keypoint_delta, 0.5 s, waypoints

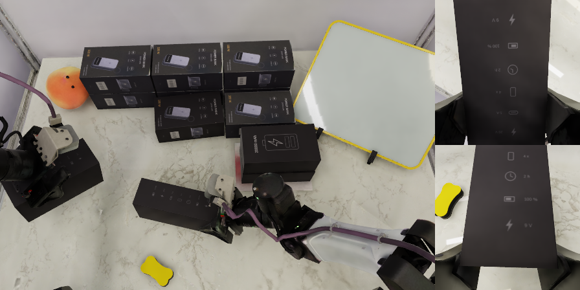R -39 766 227, -92 35 18, 20 2 98, 58. L -369 691 287, 32 88 35, 60 9 -79, 74. Camera 850, -2 89 47, 100 2 0

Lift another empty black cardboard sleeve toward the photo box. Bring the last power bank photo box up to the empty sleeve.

R504503516506504490489503467 L557506471485494420563515447
